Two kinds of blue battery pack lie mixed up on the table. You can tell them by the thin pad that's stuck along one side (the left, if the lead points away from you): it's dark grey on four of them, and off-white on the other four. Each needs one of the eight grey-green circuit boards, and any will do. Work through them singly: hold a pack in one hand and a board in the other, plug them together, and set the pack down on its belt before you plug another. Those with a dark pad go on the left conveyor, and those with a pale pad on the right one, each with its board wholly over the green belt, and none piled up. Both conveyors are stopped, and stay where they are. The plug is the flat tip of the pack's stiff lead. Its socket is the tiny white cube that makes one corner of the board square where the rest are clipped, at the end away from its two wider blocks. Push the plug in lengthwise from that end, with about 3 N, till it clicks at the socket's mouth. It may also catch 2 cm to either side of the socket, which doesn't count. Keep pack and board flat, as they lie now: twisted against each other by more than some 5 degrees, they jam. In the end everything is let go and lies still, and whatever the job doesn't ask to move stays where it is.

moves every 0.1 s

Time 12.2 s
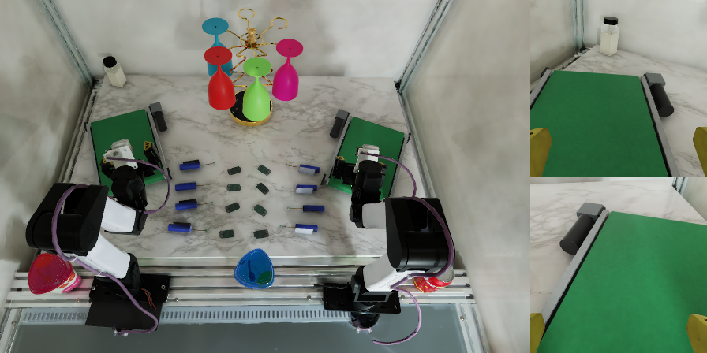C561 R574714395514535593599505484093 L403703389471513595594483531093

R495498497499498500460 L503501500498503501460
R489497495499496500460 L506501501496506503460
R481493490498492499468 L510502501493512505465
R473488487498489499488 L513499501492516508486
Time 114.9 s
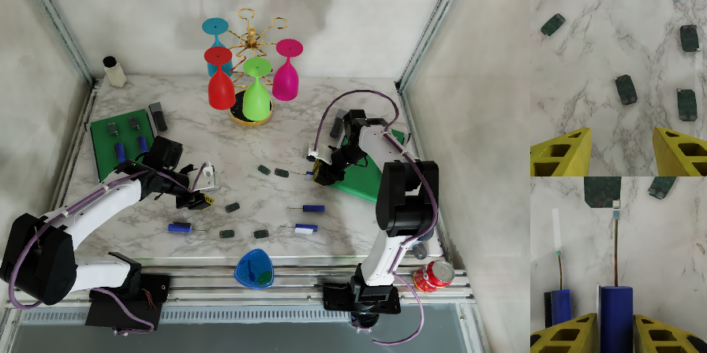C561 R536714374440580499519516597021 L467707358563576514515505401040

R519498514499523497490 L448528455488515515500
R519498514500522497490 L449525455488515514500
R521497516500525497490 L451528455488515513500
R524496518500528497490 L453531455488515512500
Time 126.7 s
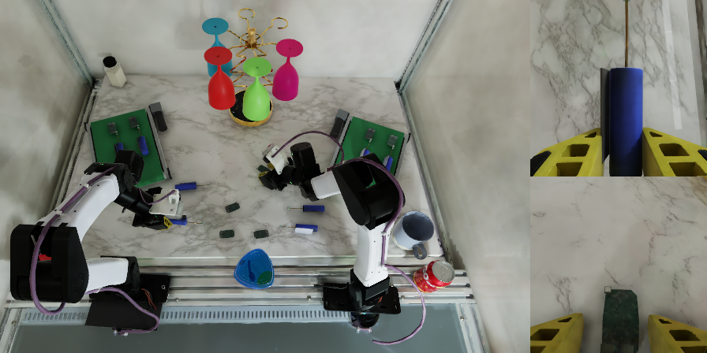C561 R500731391429551548559507581041 L441718343548587494496496400022

R518546478483503490460 L504500508500502500490
R519546478483504490460 L507500514500503500490
R517531485487504491478 L512501523499505500490
R513518491492504493478 L515504527498507500490
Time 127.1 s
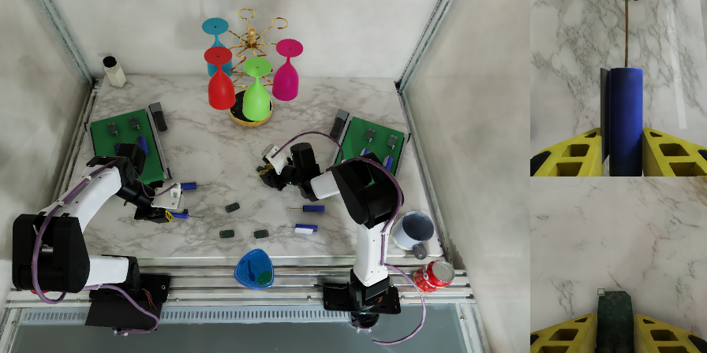C561 R499731391427550547558507582023 L443717349548587494494497400022

R512513493493504494478 L515505523498506500490
R511500496495502495490 L516505526498507500490
R509486498496501496490 L518504529498508499490
R509484498496501496490 L516505523498507500490
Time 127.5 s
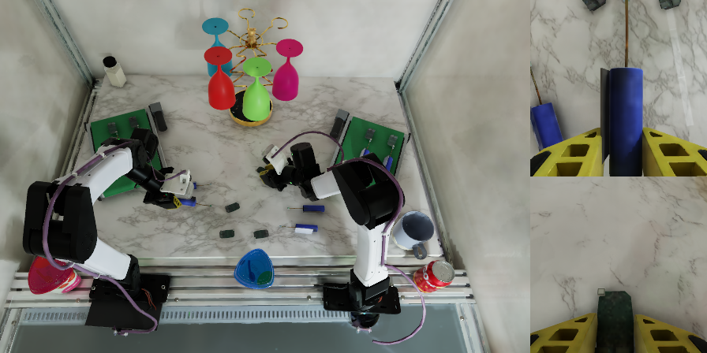C561 R499731390428552546557507582023 L447717359548587491488496401022

R507470499497500497490 L516505522498507499490
R504456503 L517505522498509499490
R503452506501499500490 L516506520497508499490
R499455493502497501490 L518507519496509500490
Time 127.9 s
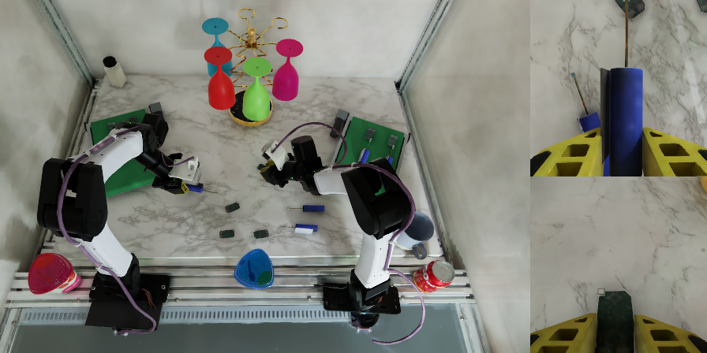C561 R499723389428554544556507583023 L451717369548587491483499402022

R498465476500495500490 L518507517495510500490
R498475471499495499490 L517507514494510500490
R498485461498494499490 L517507512494509500490
R497493457498493499490 L516508506492509500490
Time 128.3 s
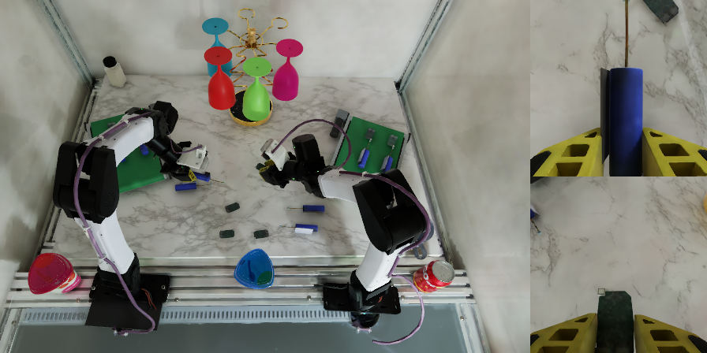C561 R498717382426553541552506585023 L456717379547588489476501403022

R499496458497493499490 L517508505492509500490
R499493467498494500490 L514509500492508500490
R496490476500495501490 L515509491492506500490
R494491479500496501490 L517509486492505500490
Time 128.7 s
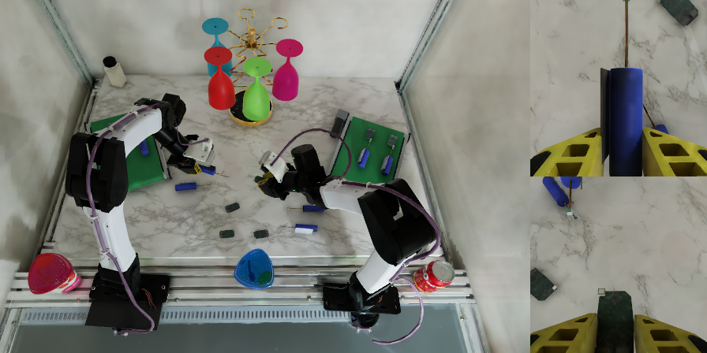C561 R498717373424554536547507588023 L459717384546588487472501404022

R493493481500497500490 L518508484492505500490
R494491485500497501490 L517509486492504500490
R496490489 L514509487492502500490
R497490490 L513510487492501500490
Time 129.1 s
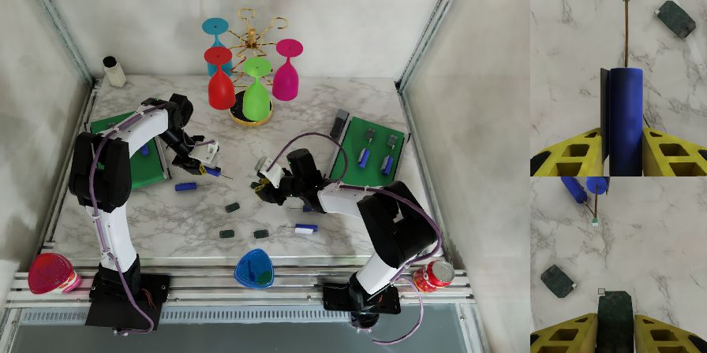C561 R495718368422554532543508590023 L463716383546588485468501405022

R496490489501499501490 L513509487492501500490
R496489490 L514509488492501500490
R498488494 L513509489492501500490
R500488497 L510510490492501500490
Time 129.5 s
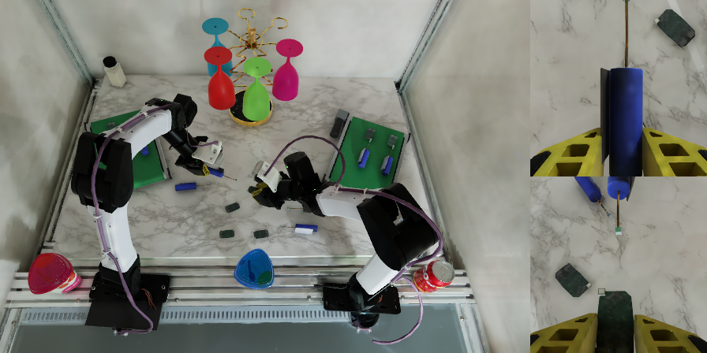C561 R493718365422555530540508591023 L465716382546588484467500406022

R501489500 L508510489492500500490
R502489501 L507510489492500500490
R502489501 L506509489492500500490
R502489501 L506509489493501500490
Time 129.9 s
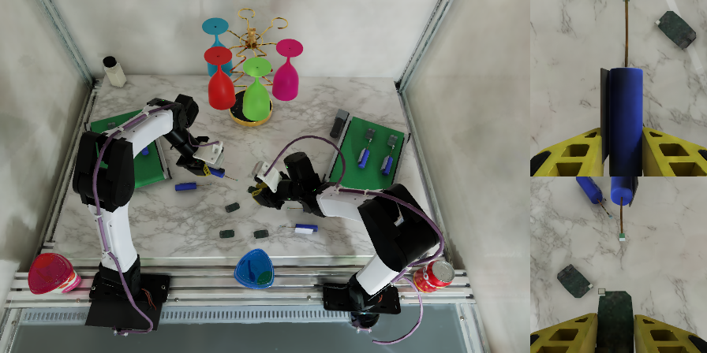C561 R493717365421554530540508591023 L466717382546587483467499406022

R502491501 L505508489493501500490
R502496501 L504504492495500500490
R502501500 L501501495497500500490
R502503500 L500500497
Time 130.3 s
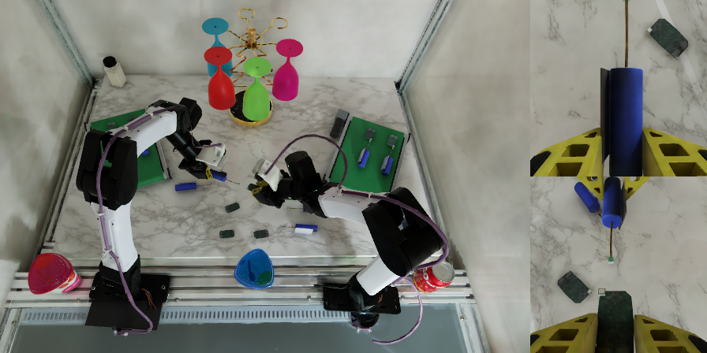C561 R493715365421552532541507591023 L467719380546586479467495406022

R502502499
R501502499
hold
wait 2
L500500500
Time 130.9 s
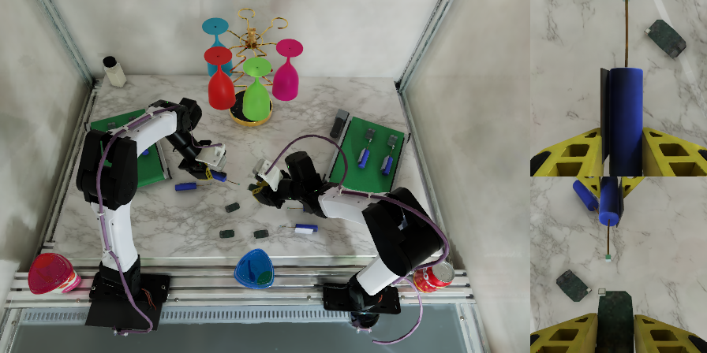C561 R493715365422553533542507590023 L467719380546586478467494406022

L501501500
L502501499500501499490
L504501499500501498490
L505501498500501497490
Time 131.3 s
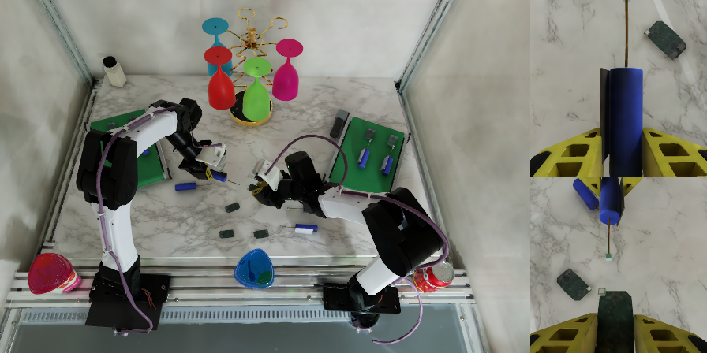C561 R493715365422553532542507590023 L468719380546586478466494406022

L505501498500501497490
L504502498
L503502499
L502503499
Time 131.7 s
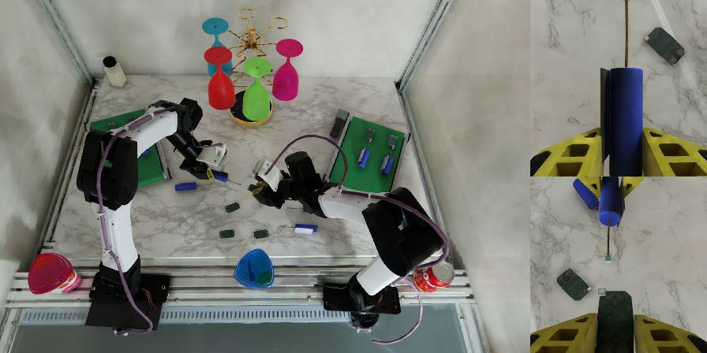C561 R493715365422553532542507590023 L469718379547585477466494406022

L502503499
L501503500
L501503500
L500503500
L500503500
L500502500
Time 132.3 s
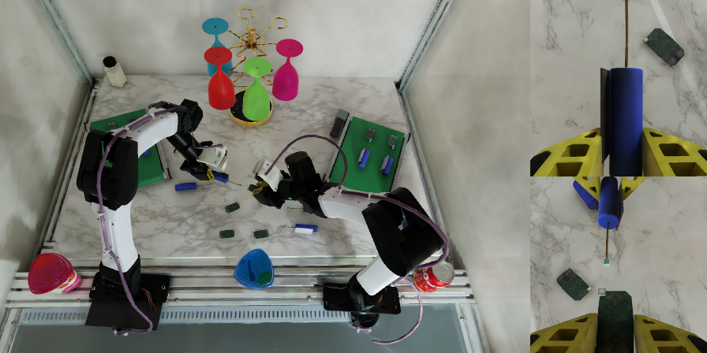C561 R493715365422553532542507590023 L469719379548585477466494406022

hold
hold
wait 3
L503500498500502500490
L506499496
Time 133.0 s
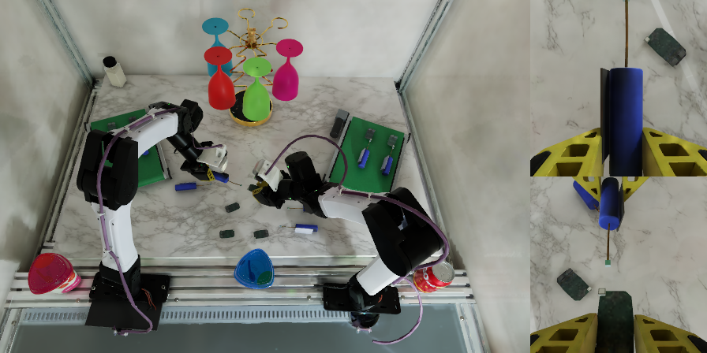C561 R493715365422553532542507590023 L469719379548585477465494406022

L507499495500503500490
L507499495500503500490
L506499496500503500490
L507499496500503499490
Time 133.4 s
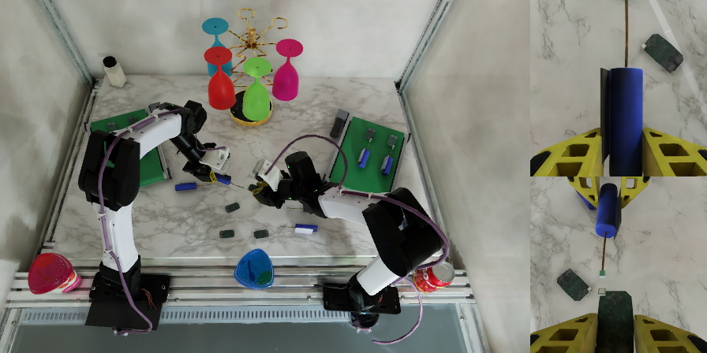C561 R493715365422553532542507590023 L471719378547585476463494407022

R499499500 L508499496499500499490
R499498501500499501490 L508499495498498498490
R499498501 L507499496498497498490
R498497502 L506497496498498498490
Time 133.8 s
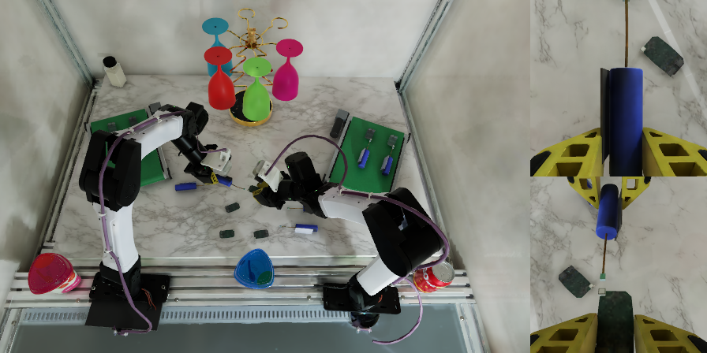C561 R494716364422554531542508590023 L472720377547585476463494407022

R497495503 L506495498499498498490
R497495503 L506495498
R497495504 L506495498
R497495503 L506495499
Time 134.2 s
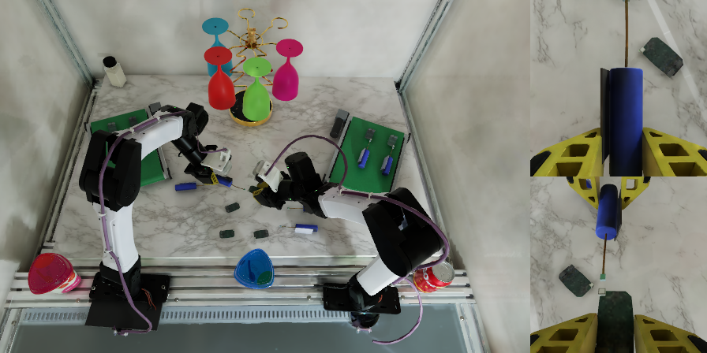C561 R494716364422555531542508590023 L472721377547585476464494407022

R497494503 L505494499
R497494504 L505494499
R497495503 L505495499
R497495503 L505495500
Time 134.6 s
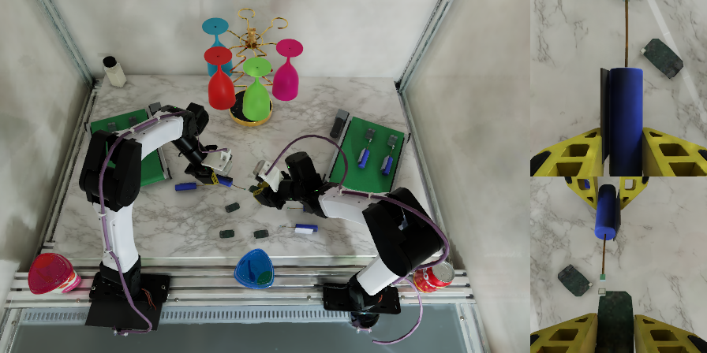C561 R494716364422555532542508590023 L472721377547585476465493407022

R496495502 L504495500
R496495502 L504495499
R496495502 L504495499
R492489504504498503490 L509493496499502495490
R488483506506498505490 L515491493498502493490
R483476509509497507490 L521489490497503491490
R480471511510496509490 L525487487496504489490
R479469512511496510490 L527486486496504488490
R476465513513496511490 L530485484495504486490
R475462514514495512490 L532483483495505485490
R473460515514495512490 L534483482494505484490
R471457516515495513490 L536482481494505484490
R470455517516494514490 L538481480494506483490
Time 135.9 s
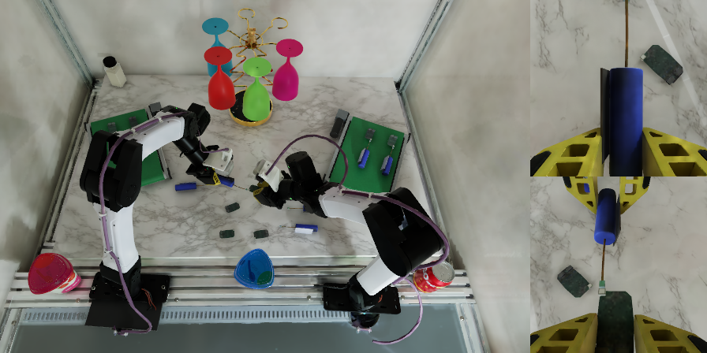C561 R494716365422554532542508590023 L473720376548584476465493407022

R469453517516494514490 L537481480494506483490
R467451518517494515490 L539480479493506482490
R468451518517494515490 L539480478493506482490
R468451518517494515490 L539480479493506482490
R468451518517494515490 L539480479493506482490
R468451518517494515490 L539480479493506482490
R468451518517494515490 L539480479493506482490
R468451518517494515490 L539480479493506482490
R468451518517494515490 L539480479493506482490
R468451518517494515490 L539480479493506482490
R468451518517494515490 L539480479493506482490
R476463514512496511490 L527485485495504487490
R484476509508497508490 L516489492497503491490
R489483506506498505490 L510492495499502494490
R496495502501500501490 L499496501501501499490
R504507498497501498490 L488500507503499503490
R505508497497501497490 L487501508503499504490
R505508497497501497518 L488500507503499503490
R504507497497501498518 L489500507503499503490
R504508497497501498516 L489500507503499503490
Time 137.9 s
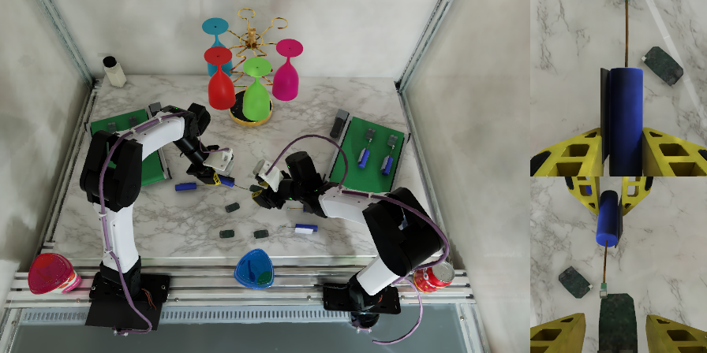C561 R494715364421553531541508591039 L474720376549584476465493407022

R505509497497502497500 L487501507503499504490
R509502496497502496500 L487501507503499505490
R513496495496502496500 L487502506503499505490
R519484492496502496500 L481501507501501503490
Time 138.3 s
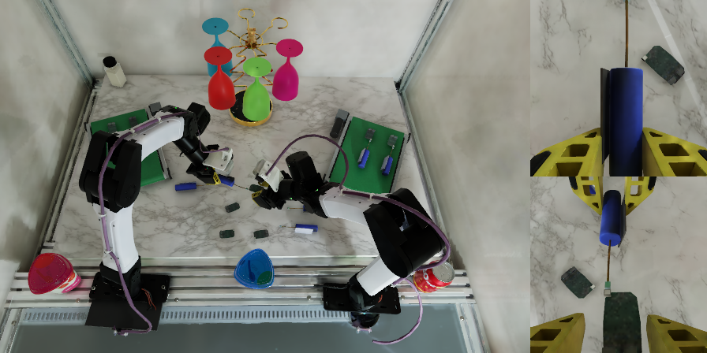C561 R494714364421554531541508591040 L473720377548585477465494406022

R522472490497502497500 L476499509500501500490
R528479492497499494500 L472496509499496499490
R531494491496496490500 L474494508498490500490
R540512488493491483500 L476492503498484500490
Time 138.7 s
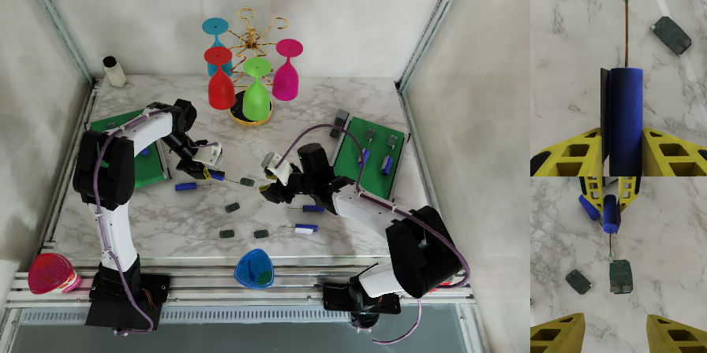C561 R500705364422554531540505591040 L465719381549585481472495404022

R548521482491488478500 L476491498498480500490
R538517482492489482500 L482494498498483500490
R539517478492487482500 L483496502499482500490
R542520474490485481500 L483498504499480500490
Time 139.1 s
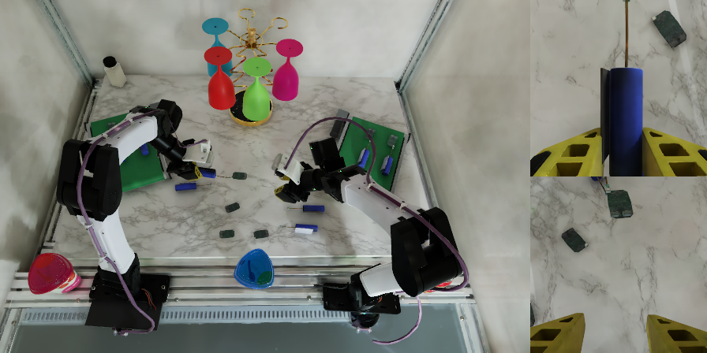C561 R511708363428565524532501595040 L458716379552585489488495401022

R540518477490487483500 L484500502498482500490
R543519476489486481500 L482497504499480500490
R546523472488485479500 L481496506500478501490
R541521473488487481500 L483498504499481501490
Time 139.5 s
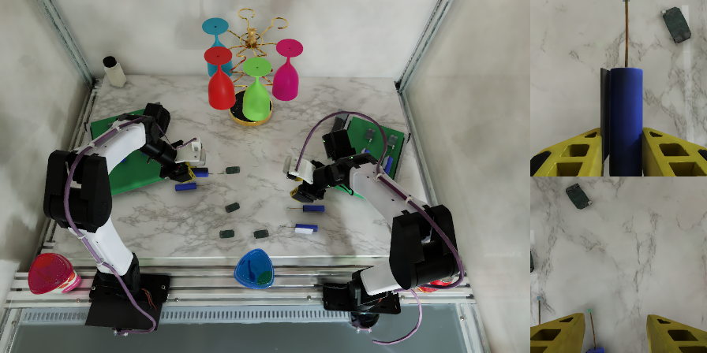C561 R520709362434573517522498597040 L453715378553585497505493400022

R544525472488488481500 L479497506499479501490
R547529471488488481500 L476498506500476501490
R545533473488490483500 L472498504499472502490
R540534474489492485500 L471496505500471502490
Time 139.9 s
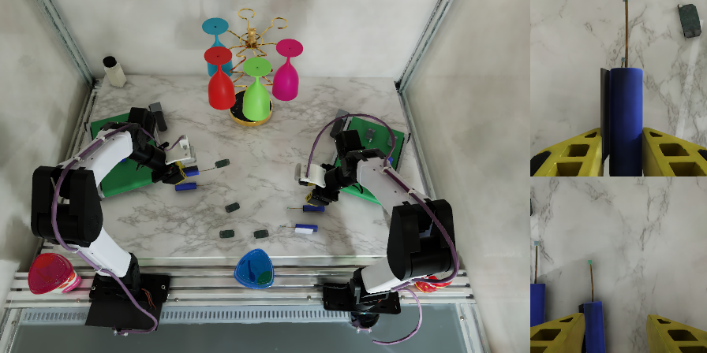C561 R532715361443582510512496599040 L445712377552585509529492405022

R529529475489494489500 L471495508500471502490
R523526473489495491500 L470496509500470502490
R518524471487497492500 L469499509500470502490
R515521472487498493500 L468501509500470502490
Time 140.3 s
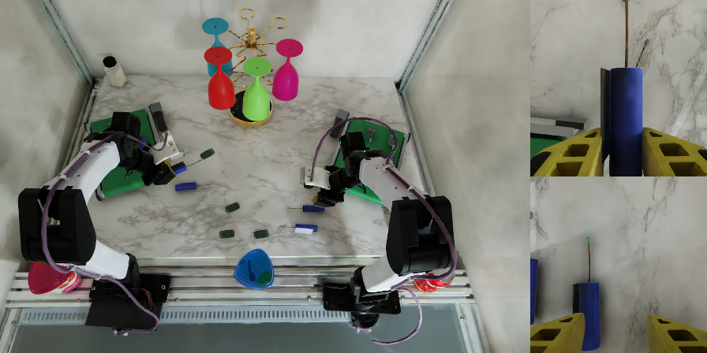C561 R535718361446584509508494600040 L436710376547586522554491417022

R513518473487499493500 L467503510500470502490
R513517473487500494500 L466504512500469502490
R512517473487500494500 L465504513501469503490
R512517473487501494500 L464504513501469503490
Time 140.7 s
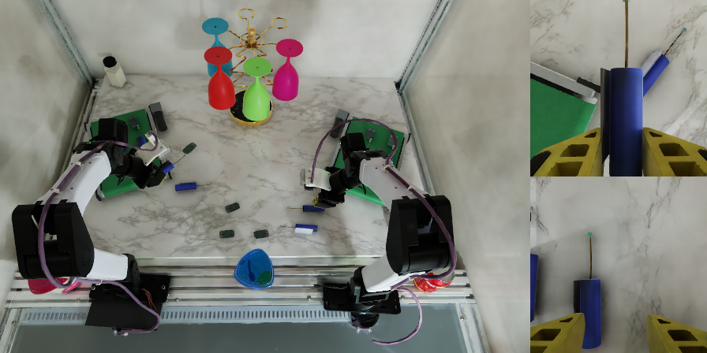C561 R536720360447584508507495600040 L427711375538587532576490435022

R510515475487500495500 L464503513502469503490
R508510479490500496500 L463503514502469503490
R505505485493500498500 L462502514502469503490
R502501489495500499500 L461502514503469504490
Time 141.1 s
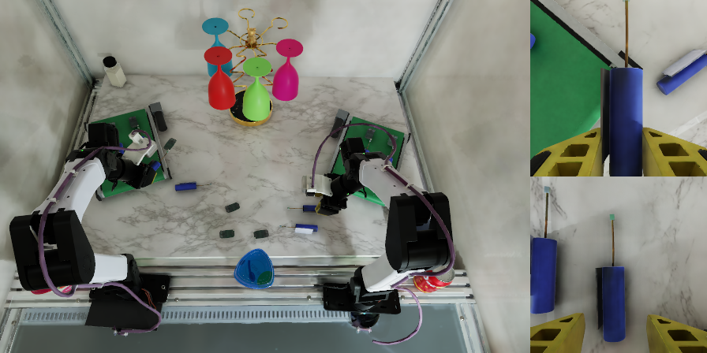C561 R539723355450587501507503600040 L417712375527588539591490459022

R500499493497500500500 L461501513503469504490
R500499497 L461501513503469504490
L460500513503469504490
R499498501 L459501513503468505490
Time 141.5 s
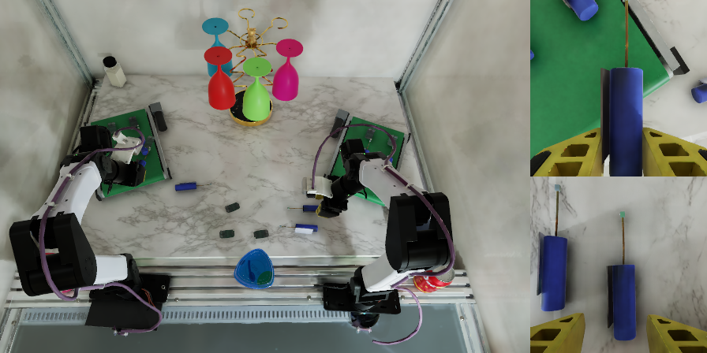C561 R539723354451587499507505600040 L409713375516589543598491482022

R499498502 L458501512503468505490
R499498502 L458500512504468505490
R499498502 L457499512504467505490
R499498502 L456500511503467505490
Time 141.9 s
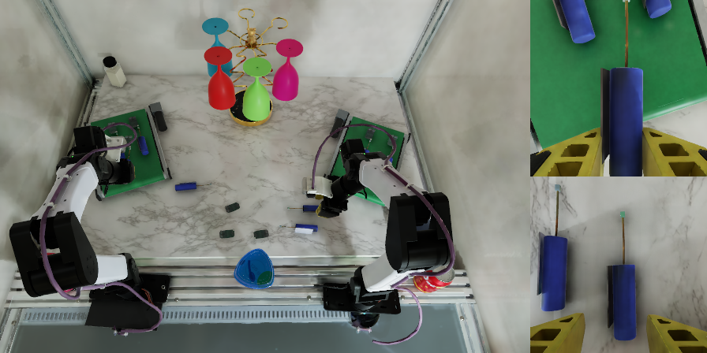C561 R539723354451587499507505600040 L400713374502589545599493510022

R499498502 L459506511503470505490
R499499502 L462512511503473505490
R499499502 L470512512503480505490
R499499502 L477515510502486505490
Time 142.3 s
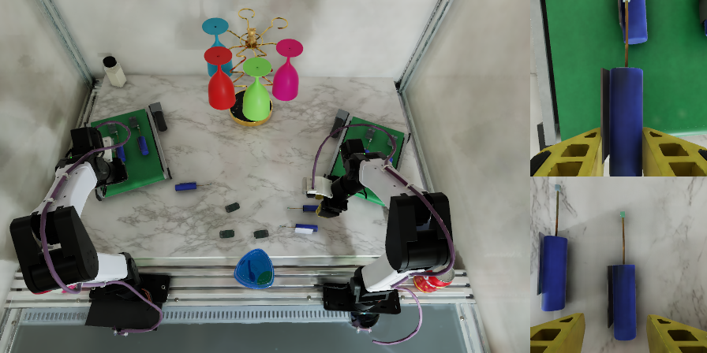C561 R539723354451587499507505600040 L393715374491589544594493533022

R499499502 L481515510502491505490
R499499502 L483515510503493505490
R499499502 L485515509502494505490
R499499502 L485511510503495505490
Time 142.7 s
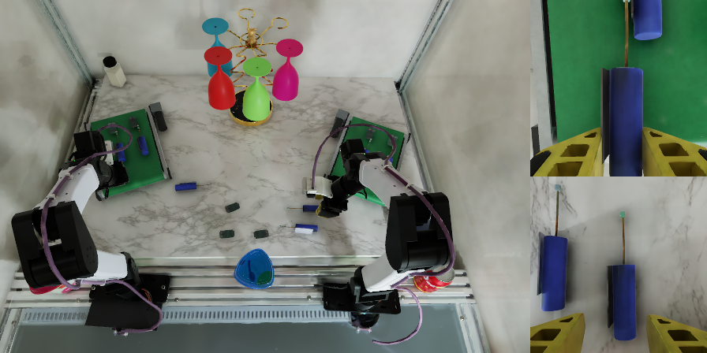C561 R539723354451587499507505600040 L392719373489589543593493536022

R499499502 L485510511503495505490
R499499502 L485511510503495505490
R499499501 L486512509502495505490
R499499501 L486510509502496505490
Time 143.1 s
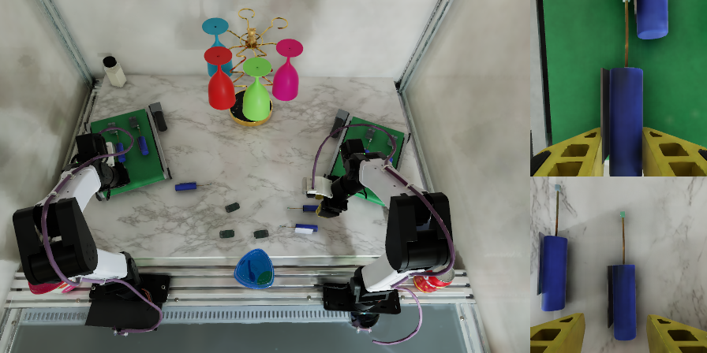C561 R539723354451587499507505600040 L392722374489589544593493537022

L486507509502496505490
L486504509502496505490
R499499501 L486504508502496505490
L487504508502496505490
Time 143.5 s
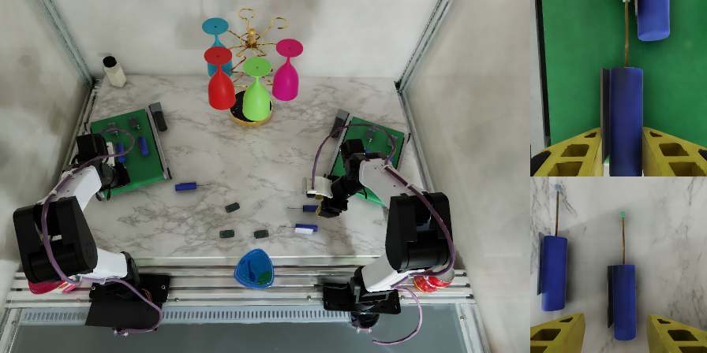C561 R539723354451587499507505600040 L392722374488589544593494537022

L487504507502496505490
L488503506501496504490
L491501505502497503490
L495499504
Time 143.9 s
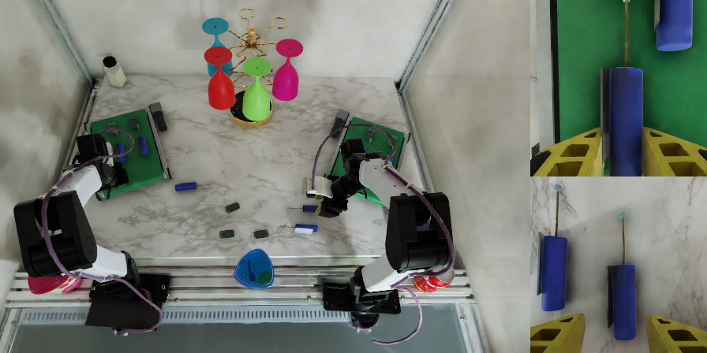C561 R539723354451587499507505600040 L389724375484588544592497540022

L498498503
hold
hold
hold
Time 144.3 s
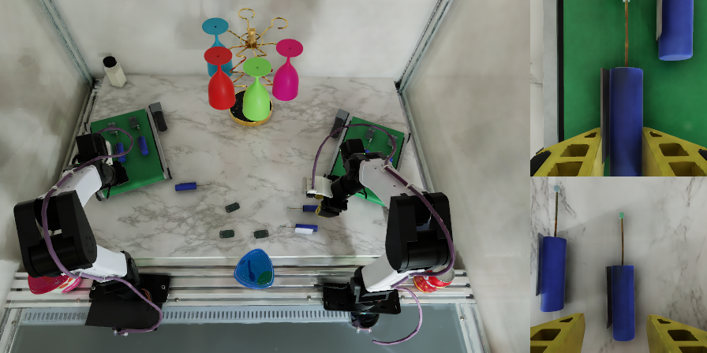C561 R539723354451587499507505600040 L388723376483587546591497541022

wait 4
R502505504502499500500 L501500500499500499514
R504511507503497500500 L501500500499500499513
R505518507502497500500 L501500500499500499512
R506524504
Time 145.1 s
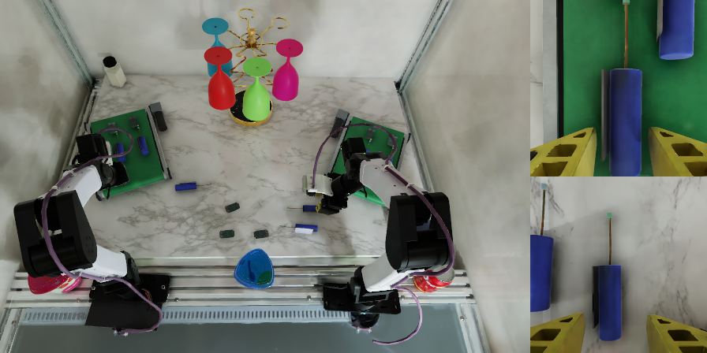C561 R539724357450587503506500600040 L388723376483587545591497541034

R505529499497498499500 L501489500
R504530495496499499500 L501479500
R503526494496499499500 L501464500
R503523493496499499500 L500452501
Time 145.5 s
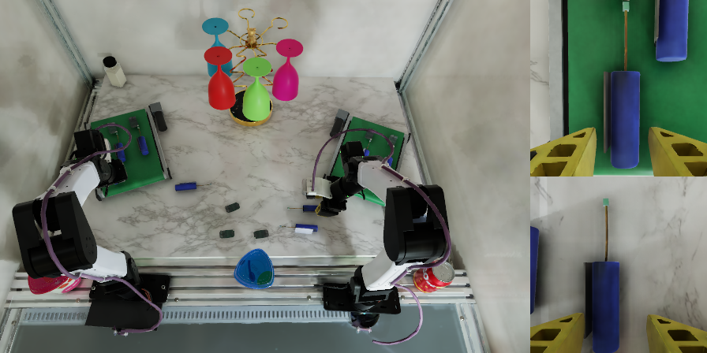C561 R539729357450587502505501600040 L388719376483588544591497541034

R503520493496499499500 L501453499
R504523487493499499500 L502468496
R505525482490500498500 L503486493
R505523482490500498460 L504495492
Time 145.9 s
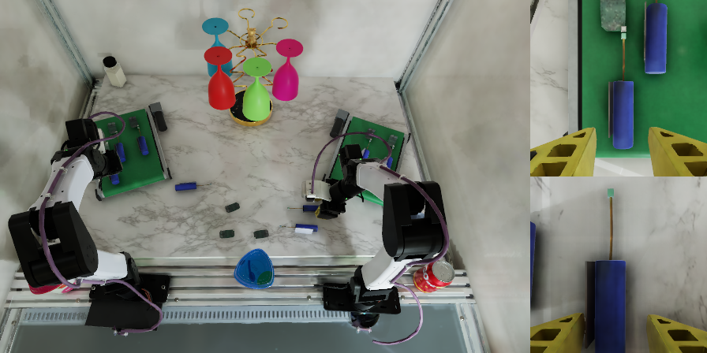C561 R539732356450587500505502600040 L388710377483587545591497541034

R504518486492500498460 L503494495
R504511492496500499479 L502492498
R504508494497500499479 L501491499
R503496496498500499479 L501491501
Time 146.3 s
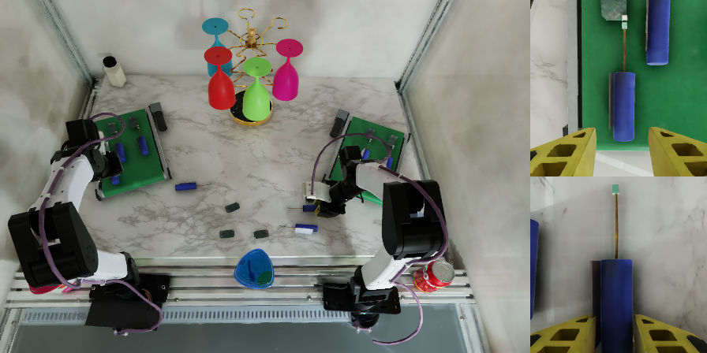C561 R540733355450587499505504600022 L388711376484589543591497541034

R503484498499500499490 L500491502
R503469498 L500494502
R503456499 L501498501
R503459498
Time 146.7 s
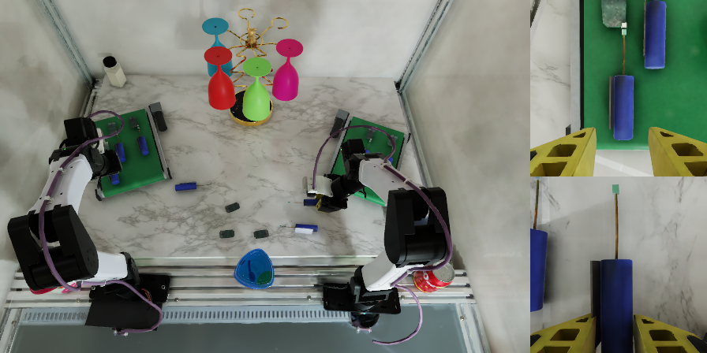C561 R539724357450587502505500600022 L388709376483588544591497541034

R495477494496505499490
R488494492493510499490
R477502495493517499490
R467504500494523499490
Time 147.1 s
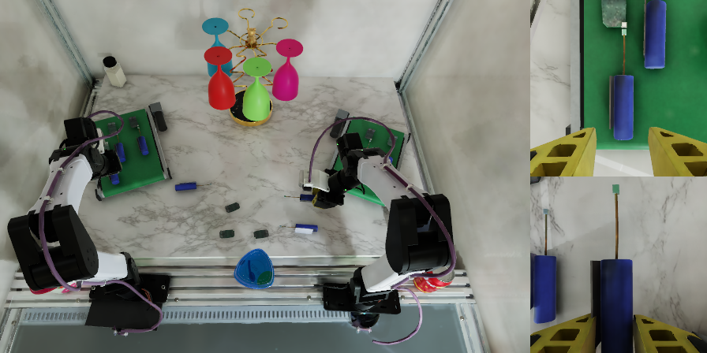C561 R534719357449586503513504599022 L388709376483588544591497541034

R463506506497528498490
R464506513498532498490
R466506518500534498490
R467506521501536498490
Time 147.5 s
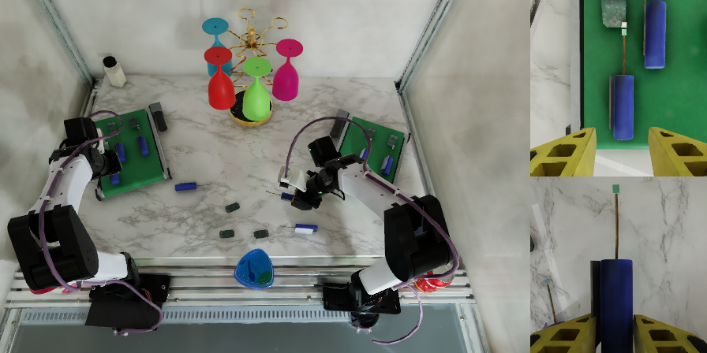C561 R522720358451586510532507595022 L388709376483588544591497541034

R467508521501536497490
R466509522501537497490
R466511524501537497490
R465508529502537497490
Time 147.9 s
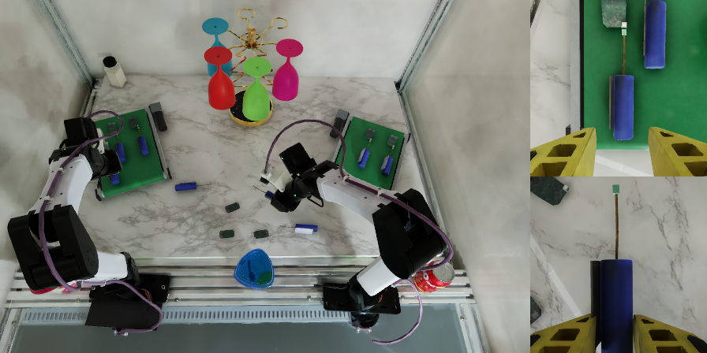C561 R508723360459589521560509580022 L388709376483588544591497541034

R462502533505537498490
R461499535507537499490
R461500533507537499490
R463502531506537499490
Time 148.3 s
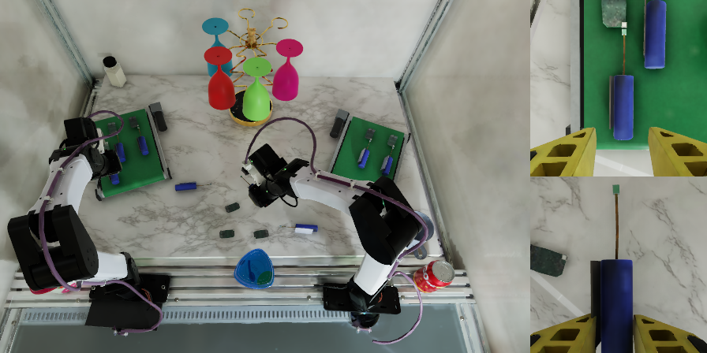C561 R494723366467589532580509559022 L388709376483588544591497541034

R464503530506537498490
R466504527505537497490
R471508522504535496490
R479512518504533495490
